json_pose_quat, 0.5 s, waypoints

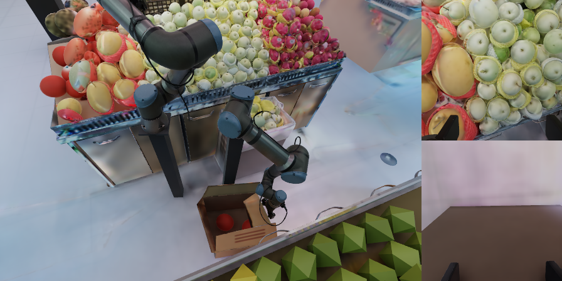R -285 -500 328, -4 11 -99, -96 -29 0, 87. L 367 296 1469, 47 1 -88, 1 -100 0, 88. Camera -745 -70 1891, 59 -1 -80, -1 -100 0
{"right": {"position": [-0.285, -0.500, 0.328], "rotation": [0.035, -0.801, 0.595, 0.050], "gripper": 0.087}, "left": {"position": [0.367, 0.296, 1.469], "rotation": [0.002, -0.970, -0.007, -0.243], "gripper": 0.088}}

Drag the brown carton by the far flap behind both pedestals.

{"right": {"position": [-0.291, -0.462, 0.327], "rotation": [0.039, -0.796, 0.602, 0.052], "gripper": 0.088}}
